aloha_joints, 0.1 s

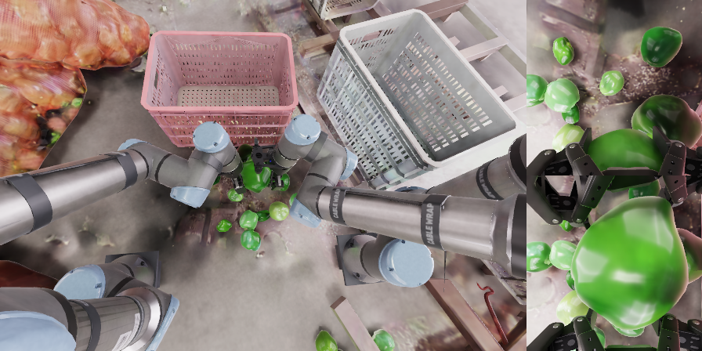R joints -33 -97 -136 -30 99 -33, 304 -83 161, -6 19 -98, 100 2 -6, 67. L joints -118 -100 -131 -35 81 -131, 307 25 161, -2 -17 -98, 98 21 -5, 81. Camera 70 4 905, 31 -8 -95, -8 -99 6
[-2.053, -1.744, -2.284, -0.615, 1.408, -2.278, 0.93, -0.573, -1.694, -2.378, -0.520, 1.727, -0.582, 0.77]

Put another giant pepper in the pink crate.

[-1.998, -1.648, -2.138, -0.900, 1.386, -2.176, 0.92, -0.629, -1.602, -2.229, -0.762, 1.770, -0.586, 0.77]
